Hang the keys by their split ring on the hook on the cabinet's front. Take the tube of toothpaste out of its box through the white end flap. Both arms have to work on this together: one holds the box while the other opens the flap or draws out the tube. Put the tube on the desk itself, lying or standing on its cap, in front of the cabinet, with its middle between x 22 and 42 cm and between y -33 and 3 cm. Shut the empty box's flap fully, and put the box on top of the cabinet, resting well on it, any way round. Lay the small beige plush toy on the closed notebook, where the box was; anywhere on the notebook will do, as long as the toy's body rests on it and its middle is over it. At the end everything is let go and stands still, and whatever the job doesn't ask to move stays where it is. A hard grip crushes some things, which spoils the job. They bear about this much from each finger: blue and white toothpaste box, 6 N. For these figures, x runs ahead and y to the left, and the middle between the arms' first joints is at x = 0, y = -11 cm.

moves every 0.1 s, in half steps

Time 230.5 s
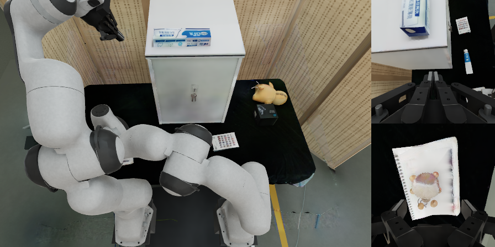C561 R410768367485599498503498400085e509658308 L448636417541588523504524403001e443627296

R518492500503504492500
R515506504505504491500
R511508507505504491500
R507504507505504493500
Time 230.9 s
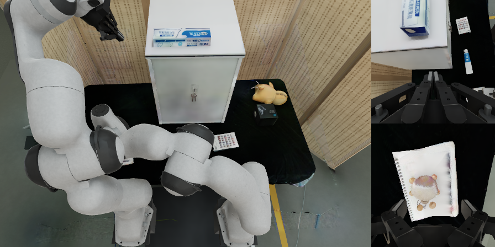C561 R412767367487599499503499400085e510656307 L448636417541588523504524403001e443627296

R503502508504504496500
R501502506
R498502504
R496502504
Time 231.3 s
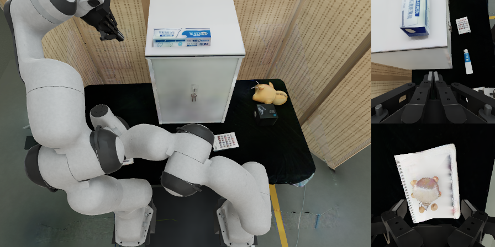C561 R413767367488599500501500400085e510657307 L448636417541588523504524403001e443627296

R496502502
R496502502
R494502503
R494502503
R494502503
R494502503
R496502502
R496500502
hold
